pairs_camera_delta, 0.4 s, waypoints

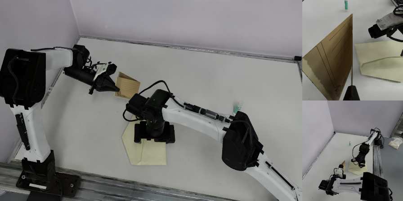R 9 149 914, -4 57 82, -100 -2 -3, 92. L -134 -45 956, 87 39 30, -15 80 -59, 1. Camera 863, 0 -59 -80

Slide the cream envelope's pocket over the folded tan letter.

R: position x=+6 y=-14 z=+24 rotation rx=+5.1 ry=+2.8 rz=-0.2 grip=+1 | L: grip=-1
